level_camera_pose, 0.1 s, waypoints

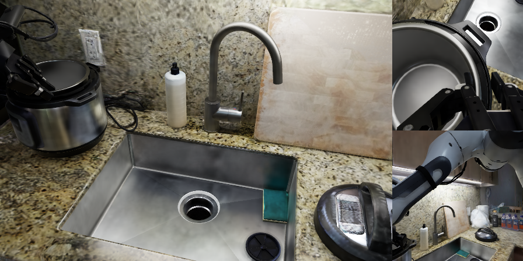R -362 420 738, 61 78 11, 20 -1 -98, 29. Camera 787, 0 59 81, 100 0 0
R409605435561578511520499402029

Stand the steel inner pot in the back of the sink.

R409607435561579512518500402030
